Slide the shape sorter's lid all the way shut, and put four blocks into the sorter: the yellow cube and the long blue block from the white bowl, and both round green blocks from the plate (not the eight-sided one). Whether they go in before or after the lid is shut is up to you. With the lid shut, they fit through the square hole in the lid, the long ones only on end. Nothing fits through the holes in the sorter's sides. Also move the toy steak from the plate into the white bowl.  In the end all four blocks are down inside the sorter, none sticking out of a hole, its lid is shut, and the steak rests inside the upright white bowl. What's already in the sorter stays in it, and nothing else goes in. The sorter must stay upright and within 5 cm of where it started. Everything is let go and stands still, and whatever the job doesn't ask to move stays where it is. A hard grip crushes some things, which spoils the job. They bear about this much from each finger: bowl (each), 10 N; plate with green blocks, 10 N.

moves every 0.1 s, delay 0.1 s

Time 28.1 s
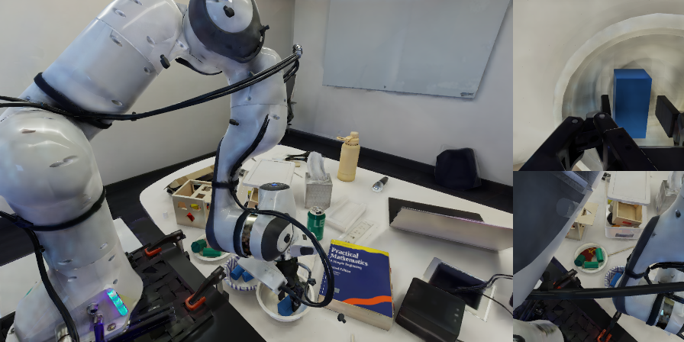C526 R518658362511599488435516575048e481494375

hold
hold
hold
R499500500499501501460
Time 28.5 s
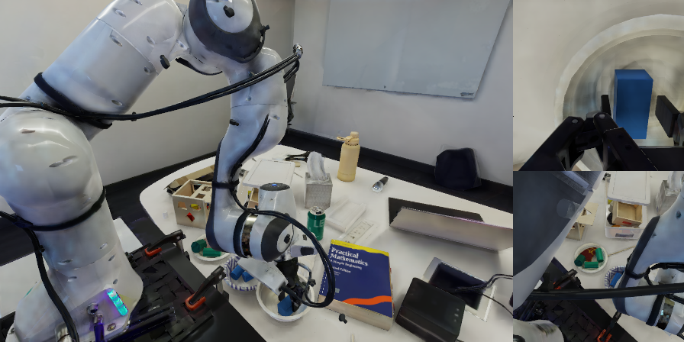C526 R518658362511599488435516574048e481494374

R499500499499501500460
R500499499500500500460
R501499499500500500466
R500499499500500500470
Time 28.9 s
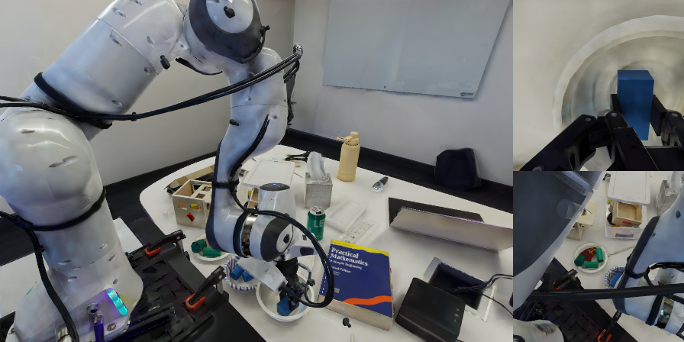C526 R518658362511599488435516575030e481494374

R500499499500500500470
R500499500500500500470
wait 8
R500494500
R499490501
R499473501
R498457500
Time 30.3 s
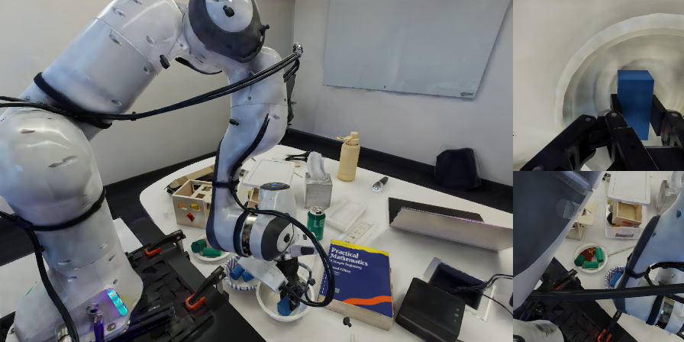C526 R519657362511599488436517575030e480491373

R496438500
R494425499
R490417501
R487414503
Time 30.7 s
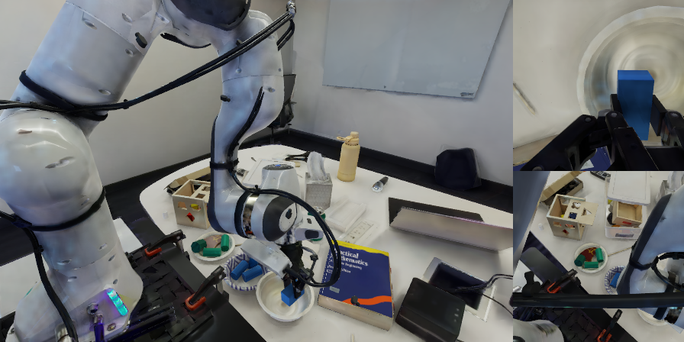C526 R521641362511598486436518575030e472478364

R481419508
R476426513
R470439519
R466451524
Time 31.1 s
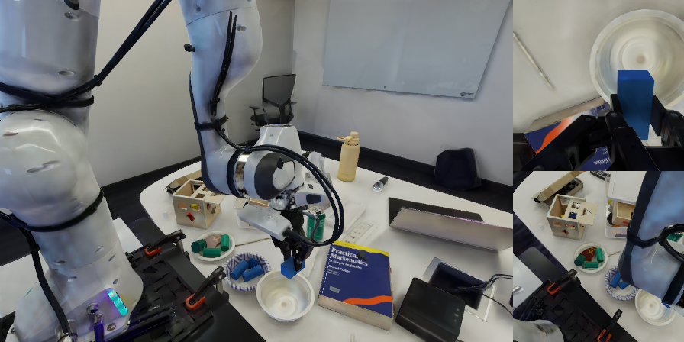C526 R519619365512598487436518574030e457462351

R462465529501498502490
R460474532501496502490
R461481534502495502490
R460488536502494502490
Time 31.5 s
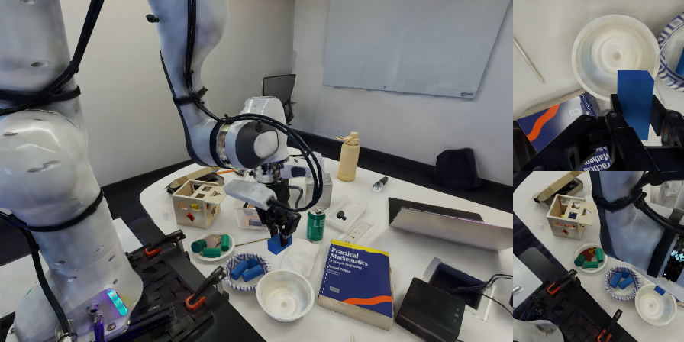C526 R510610374511599488433516572030e445455347

R461492537502494502490
R462496537502494502490
R462497538502495502490
R462498538502495502490
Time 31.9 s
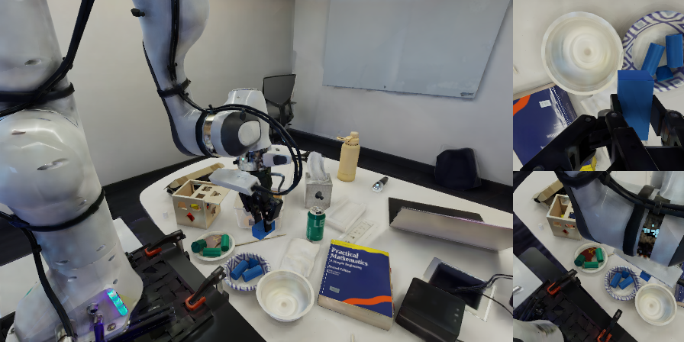C526 R500609385510599490427514567030e440454347

R463498537501496502490
R463498538501496502490
R463498538502496502490
R463498538502496501490
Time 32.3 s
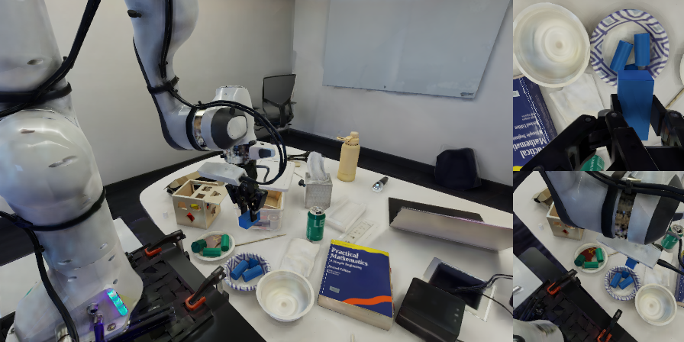C526 R490609396508599491422512562030e437453350

R463498538502496501490
R463498538501497501490
R464498538501497502490
R465498540501497502490
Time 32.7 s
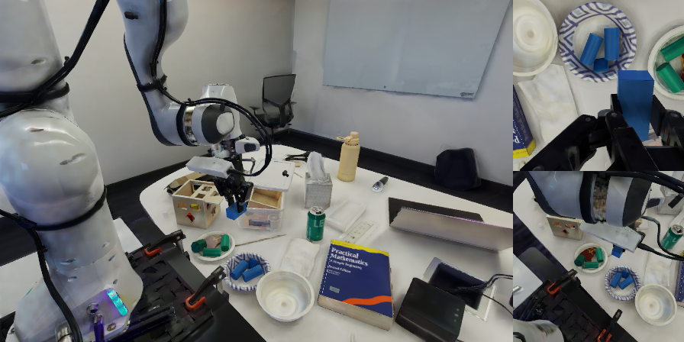C526 R480609406508599493418510556030e435453352

R466498542501497502490
R467500542501497502490
R466501543501497502490
R465503543501497502490
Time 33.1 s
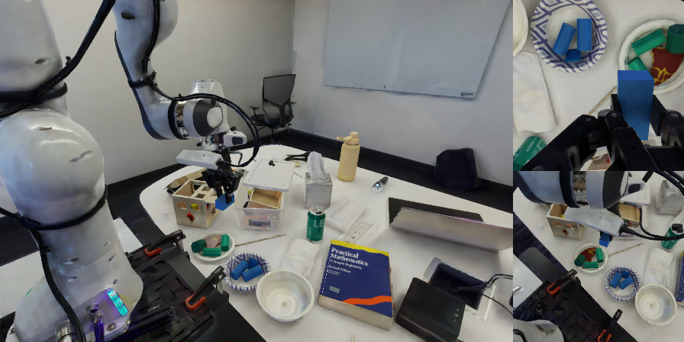C526 R470607416507600495414509551030e432454354

R465505543501497503490
R464506544501497503490
R464506544501497503490
R464506544501497503490
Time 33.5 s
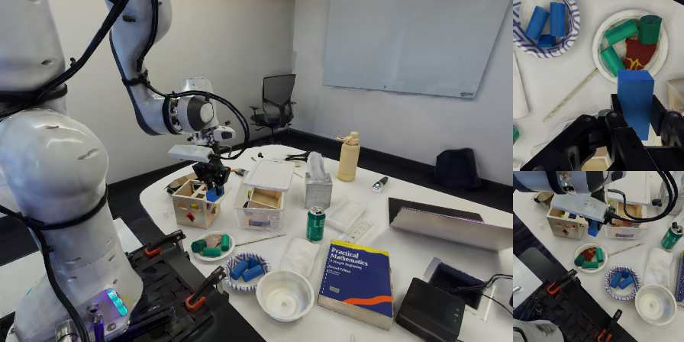C526 R461607427506600497411507545030e432455358

R463506544500497503490
R462506544500497503490
R467506539500498503490
R467506539500498503490
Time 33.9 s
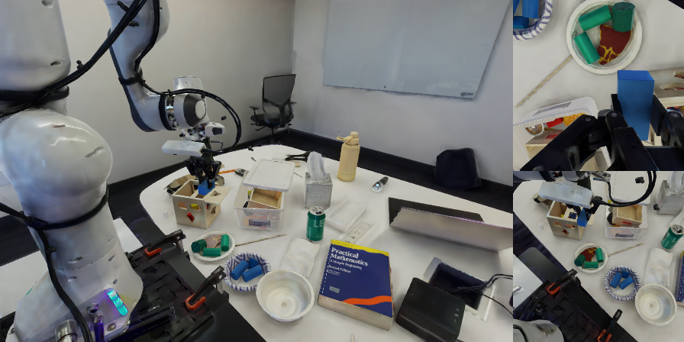C526 R452607438505600498408506539030e432456363

R466507539500498503490
R464507541500497504490
R462507543500497504490
R461507544500497504490
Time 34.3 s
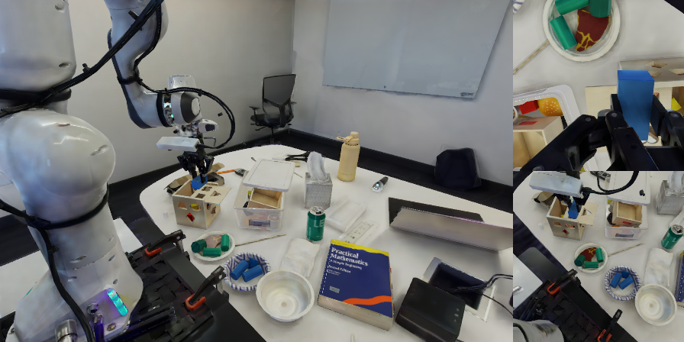C526 R444607448504600499406504534030e432458368

R460507544500497503490
R460509544500497503490
R460510543500497503490
R465522538500499503490
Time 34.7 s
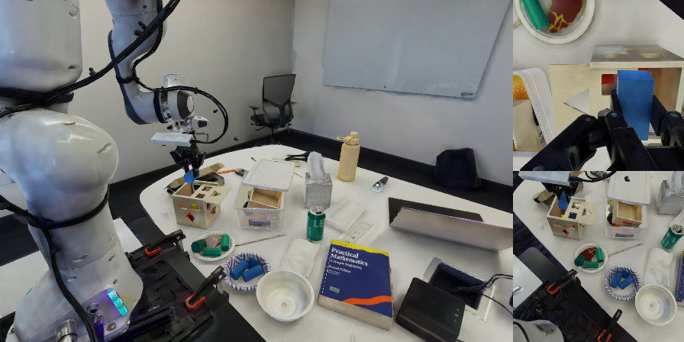C526 R434606459502600500404502528030e432461374

R471533533
R480543523
R488546516
R493544513
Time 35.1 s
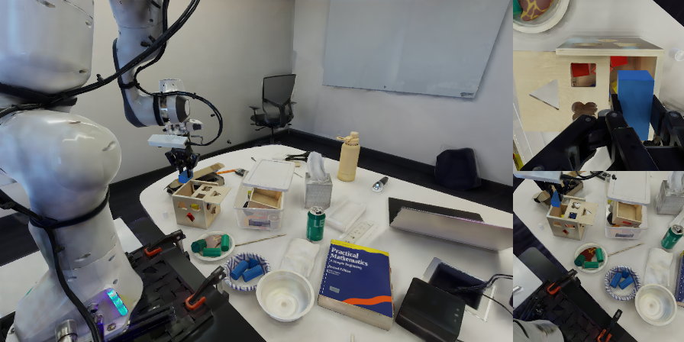C526 R428614465500600499404500527030e433466382

R495532511
R495523510
R495516510
R495513509
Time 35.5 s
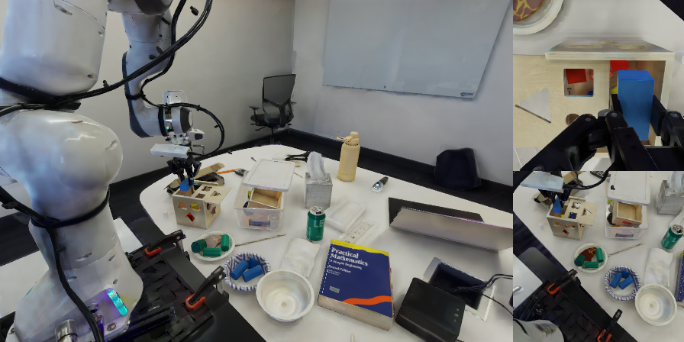C526 R428621465499600498404499527030e435470387

R495513508
R494514508
R494516508
R494517508
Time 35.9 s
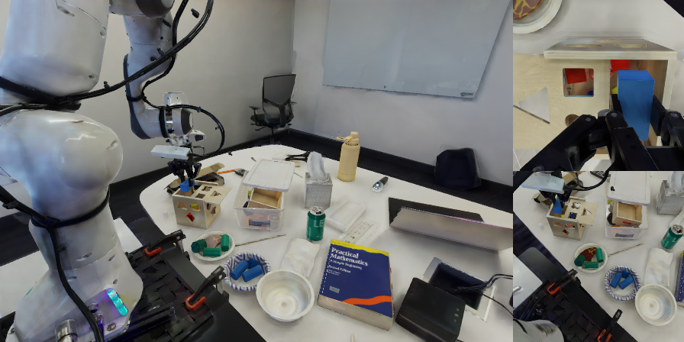C526 R428622465499600499404500527030e435471388

R494517507
R496518507
R497518507
R497516507
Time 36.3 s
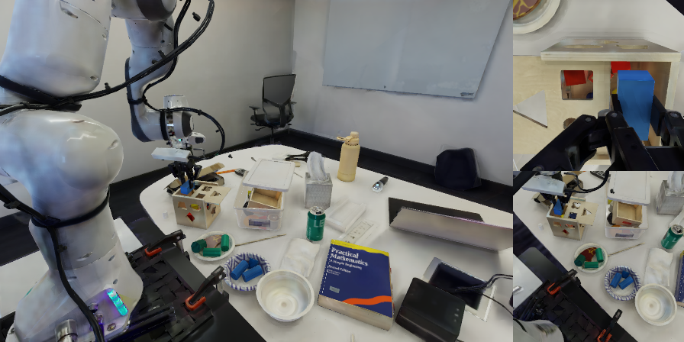C526 R429624465499600499404499527030e435473389

R497516507
R497517506
R497515506
R496513506
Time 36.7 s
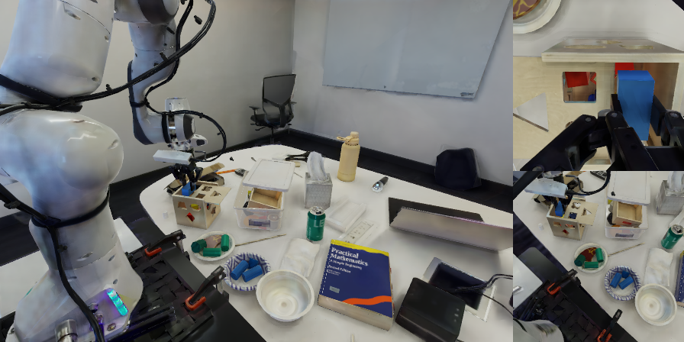C526 R429626465499600499404499527030e436474390

R495511507
R494510507
R494509507
R495508505
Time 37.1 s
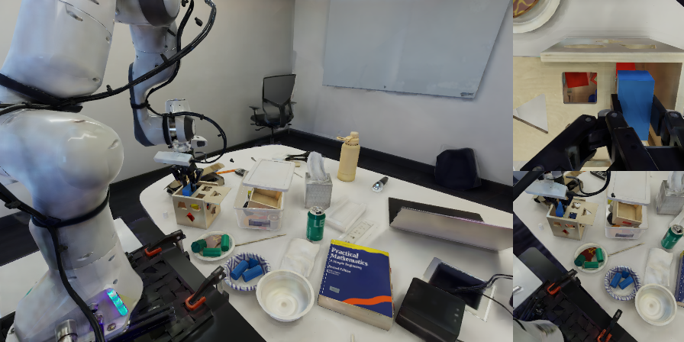C526 R429628466499600499404500528030e436475392

R497506504
R499503502
hold
hold
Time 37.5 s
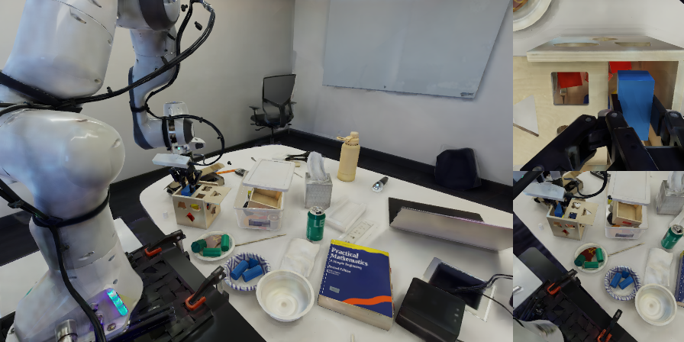C526 R428630467500600500404500529030e435476393

hold
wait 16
R500500498
R500500498500499500517
R500500498500499500517
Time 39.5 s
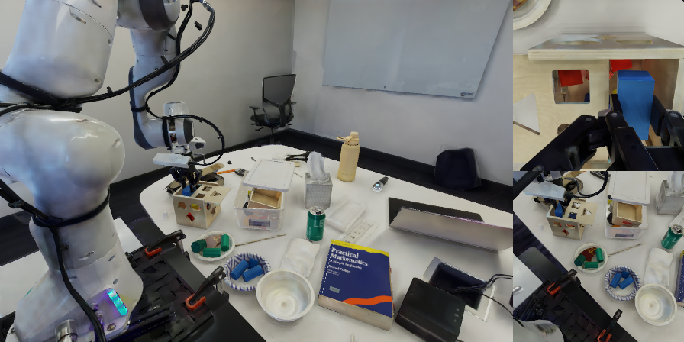C526 R428629467500600500404500528030e435476393

R500500499500499500517
R500500500500500500510
hold
hold
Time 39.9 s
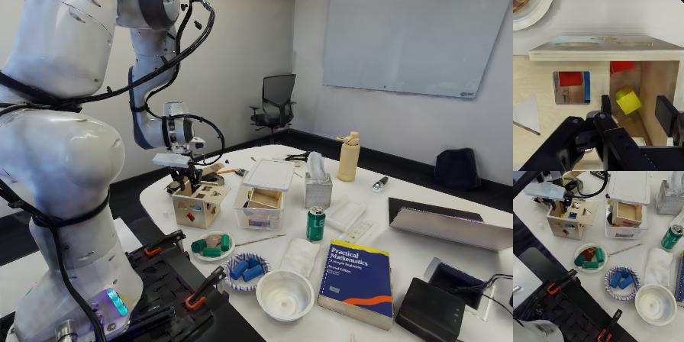C526 R428629467500600500404500528047e435476393

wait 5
R505489495
R510478490
R519476480500498500500
R527477470499497500500
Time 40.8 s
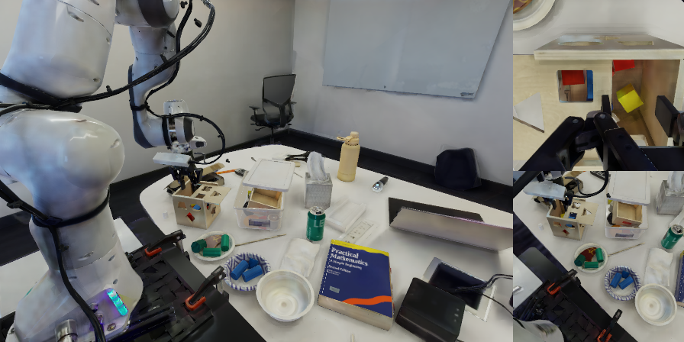C526 R430626466500600501404500528047e436474390

R531484462499495500500
R532490459499493501500
R531495460500491501500
R530498462500491501500
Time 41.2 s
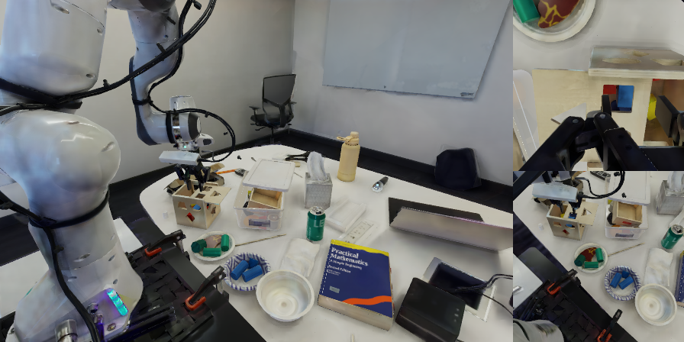C526 R441623455501600499403501523047e439469383

R530500463501490501500
R530501464501490501500
R530503465501490500500
R531505466501490500500
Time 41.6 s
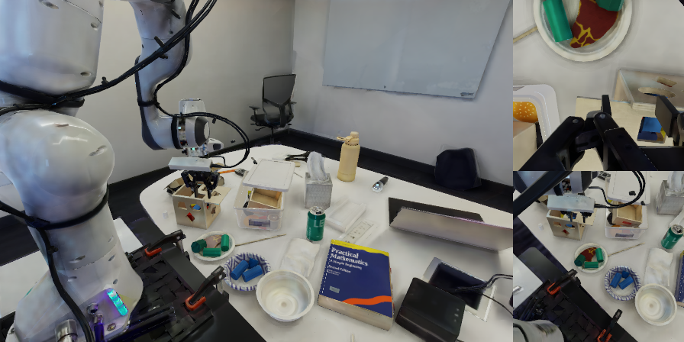C526 R450624443500600499401500514047e443467378

R531508467501489500500
R532511468502489500500
R532515470502489500500
R531520471501490500500
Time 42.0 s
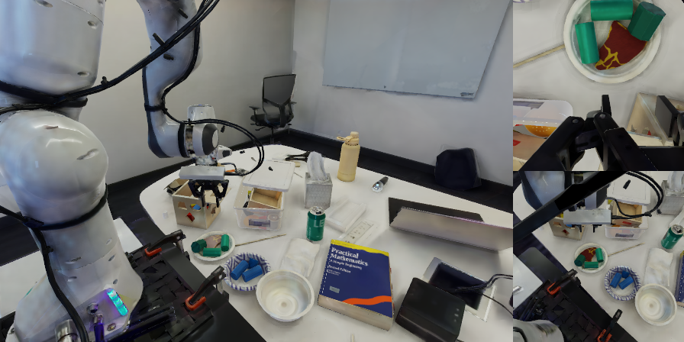C526 R459627433500600499400500504047e447467376

R521517482501493500500
R517523487501493500500
R514525492501493500500
R513527492501493500500
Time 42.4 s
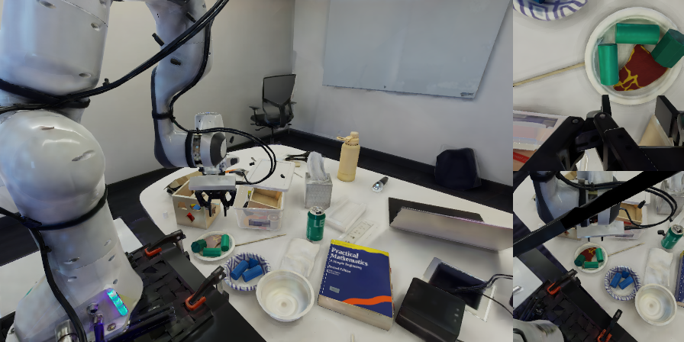C526 R464632426500600499400500498047e451468376

R510522496501495500500
R508522501501496500500
R508520504501497500500
R508520506501497499500
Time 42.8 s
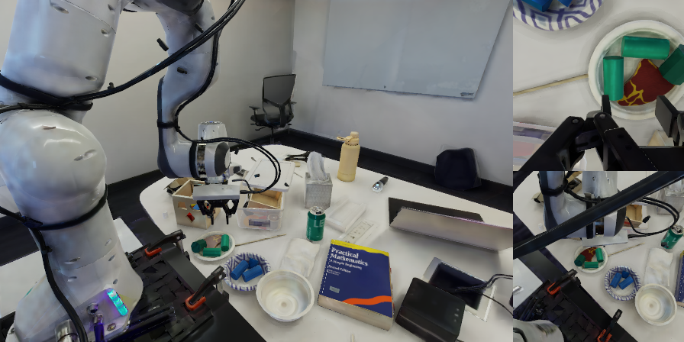C526 R465637422499600500400499495047e454472379

R509519507
R509519507
R509518507
R509518506
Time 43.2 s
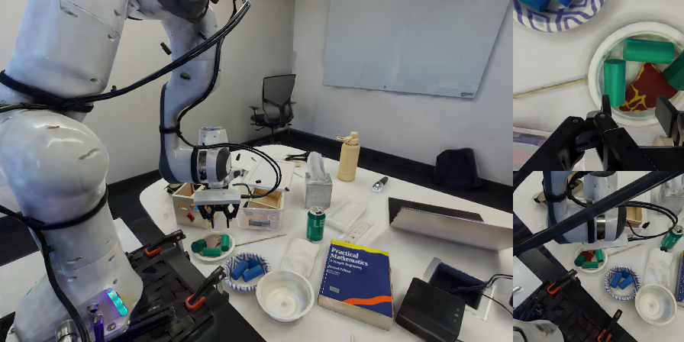C526 R466640422499600500400499494047e455474382

R509517506
R509514506
R508511507
R508509507
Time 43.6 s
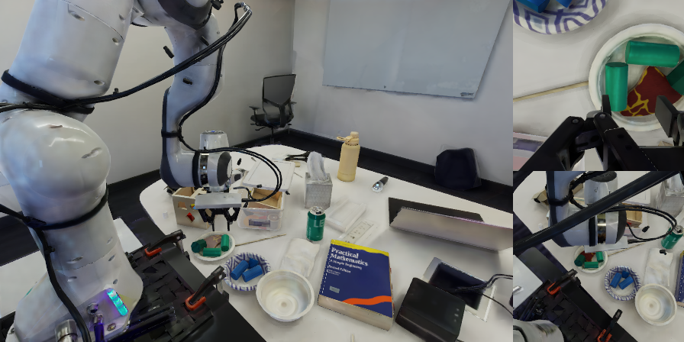C526 R466643422499600500400499494047e455476383

R508507507
R508507507
R508507507
R506507506
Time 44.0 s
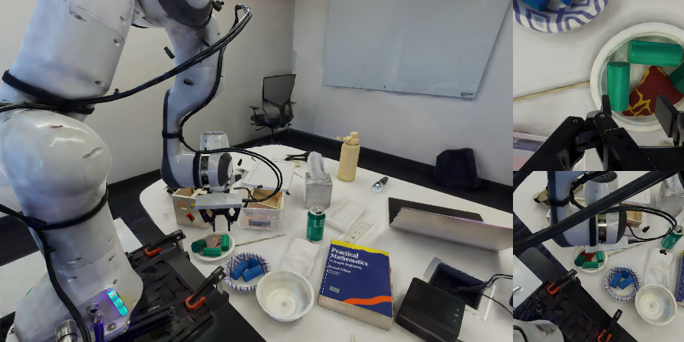C526 R467643423500600500400500493047e455477384

R504505504
R502503502
hold
hold
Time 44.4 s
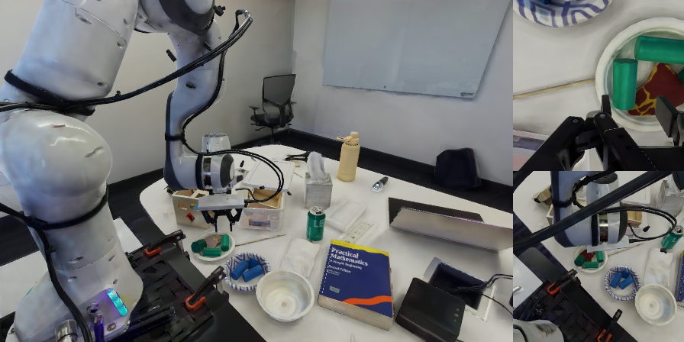C526 R468645424500600500400500492047e456479386

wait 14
R499499498
R498500498
hold
hold
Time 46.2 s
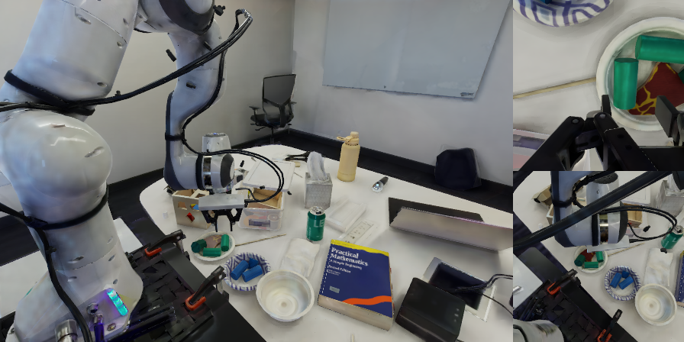C526 R468645424500600500400500492047e455479386

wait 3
R500506501
R500513501
R499519500
R498525500
R499529502
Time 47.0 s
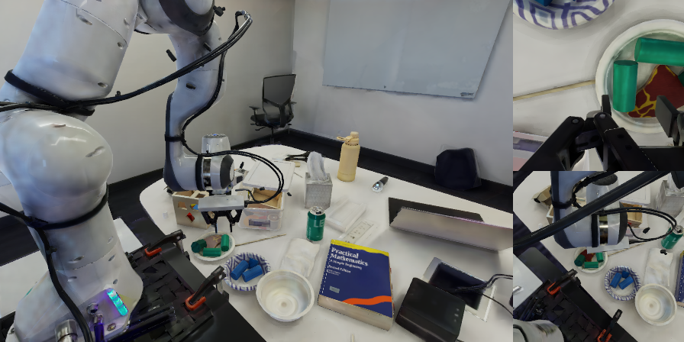C526 R468646423500600500400500492047e455480387

R500530504
R502525506
R503523507
R504521507
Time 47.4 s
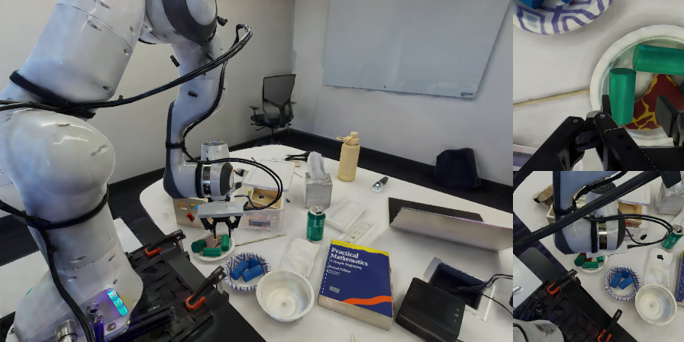C526 R467651422499600500400499491047e456484391

R504520507
R503520506
R503521506
R503520506
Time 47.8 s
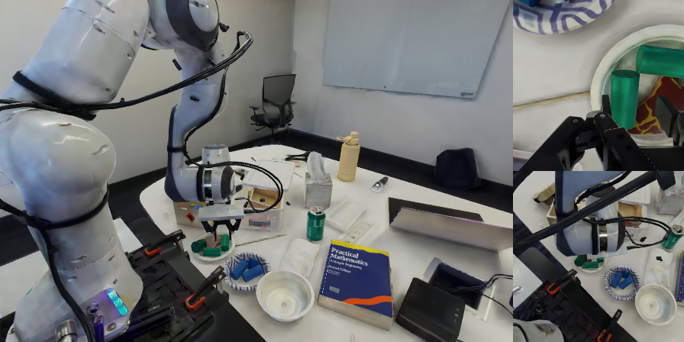C526 R467654422499600500400499491047e456486392

R503519506
R503517506
R503514506
R503512506
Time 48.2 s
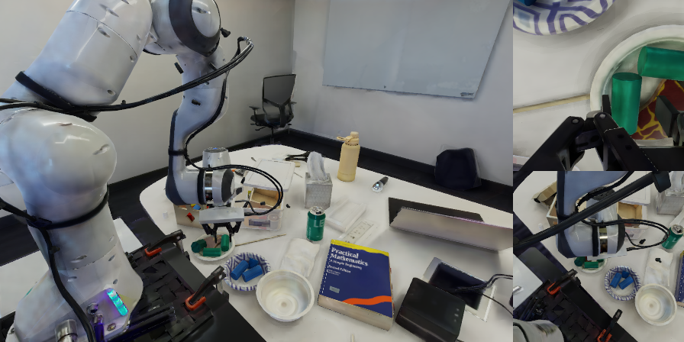C526 R467656422499600500400499490047e456488394

R503511506
R503511505
R502511505
R502510505
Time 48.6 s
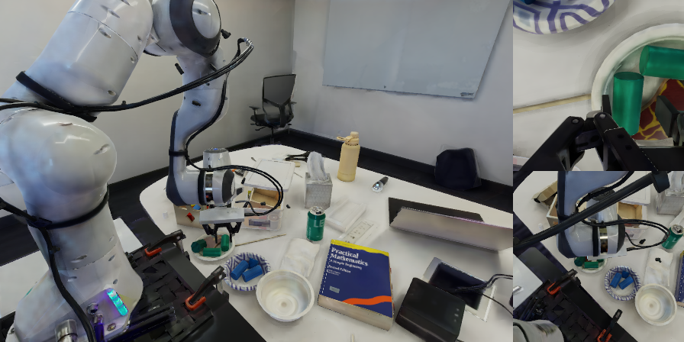C526 R467656423500600500400500491047e456489395

R501508503
R501504502
hold
hold
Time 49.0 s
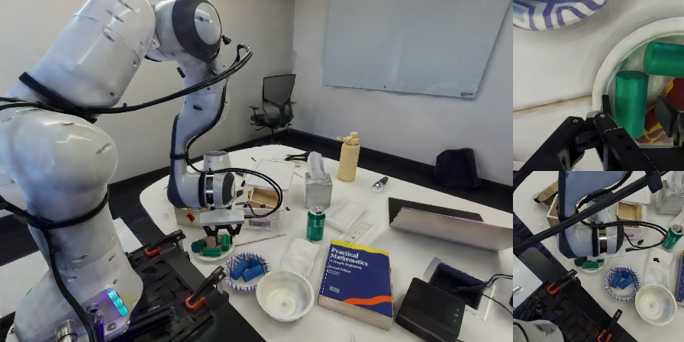C526 R468659424500600500400500492047e456492396

R500498499
R500498499
R499498499
R499498499
R499498499
R499498499
R499498499
R499498499
R499498499
R499498499
R499498499
R499498499
R499498499
R499498499
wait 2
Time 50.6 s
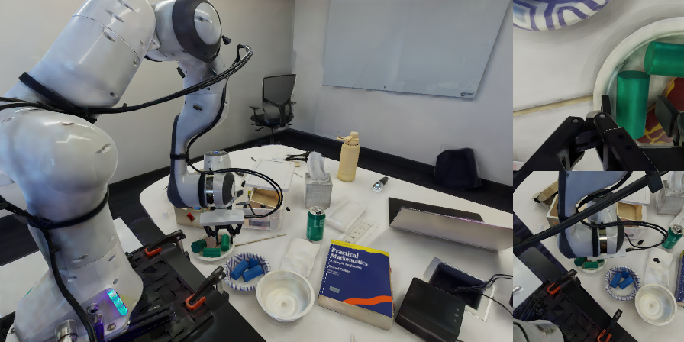C526 R468659423500600500400500493047e456491396

hold
hold
R500500500500499501460
R500500500500499501460
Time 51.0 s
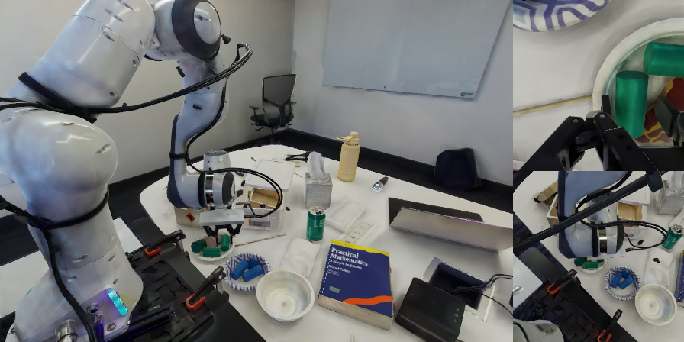C526 R468658423500600500400500493044e456491396

R500500500500499501460
R500501500499499500467
R501501500499499500471
R501501500499499500471
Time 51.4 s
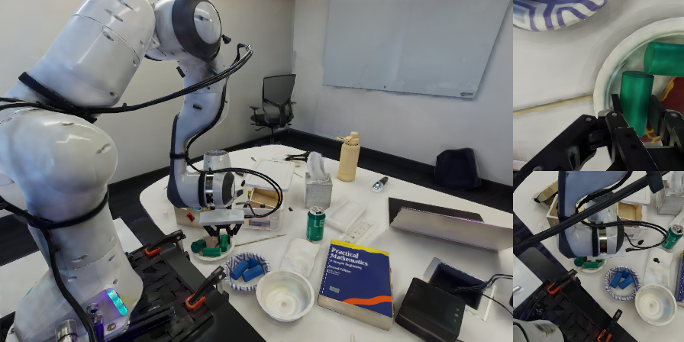C526 R468658424500600501400500493030e456491396

R501501500499499500471
hold
hold
hold
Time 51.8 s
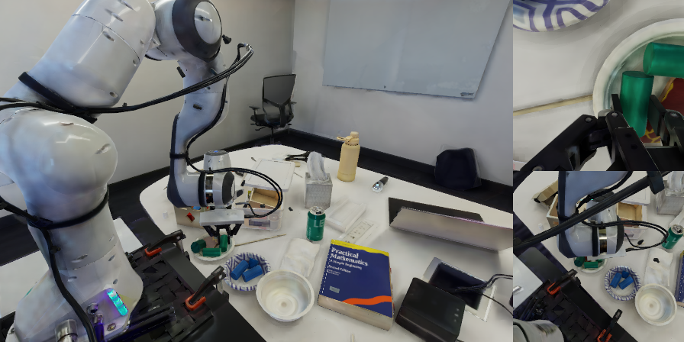C526 R467658423500600500400500492030e456491396

hold
hold
hold
hold
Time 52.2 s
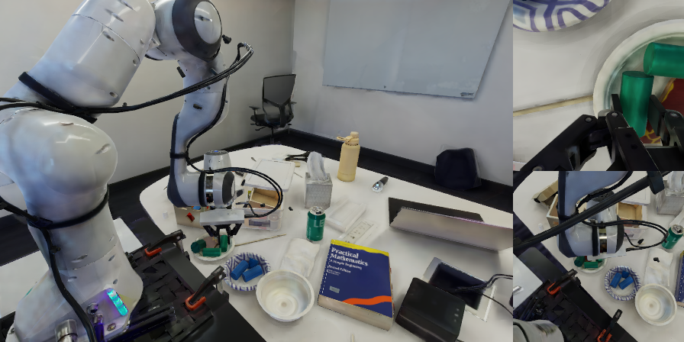C526 R468658423500600500400500492030e456490395

hold
R501496501
R500492500
R500475500
R500459499
R498440498500501500490
R497426494500503500490
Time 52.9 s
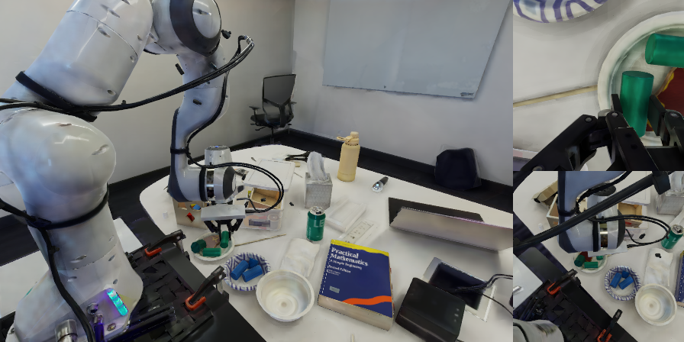C526 R469652426500600500400500493030e456484390

R492420496500505500490
R488420497500507500490
R482432503500508500490
R477445508500507500490
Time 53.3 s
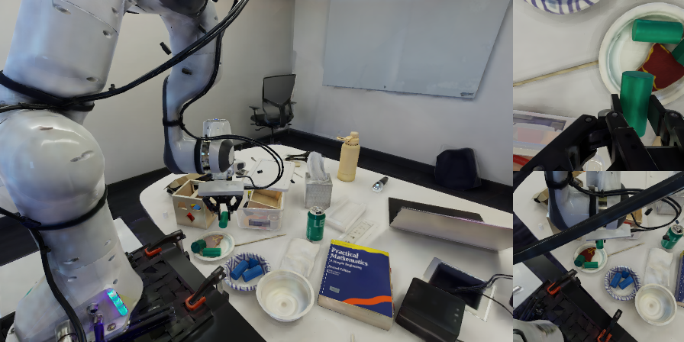C526 R468630429500600500400500499030e453470376

R471462515500507500490
R468475521500507501490
R466486526500508501490
R466493531500509501490
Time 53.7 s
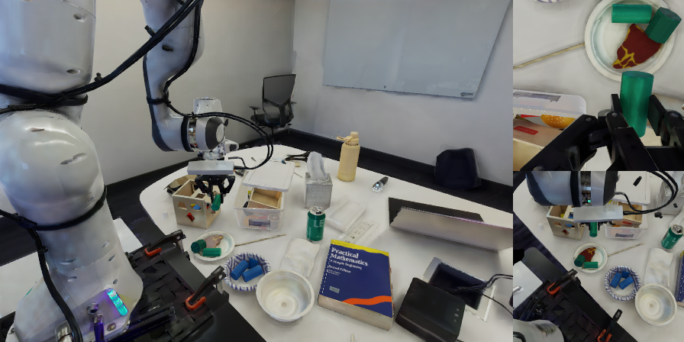C526 R461620435500600500400500503030e446463370

R466498537500510500490
R466500541500510500490
R465503543500510501490
R466506543500510501490
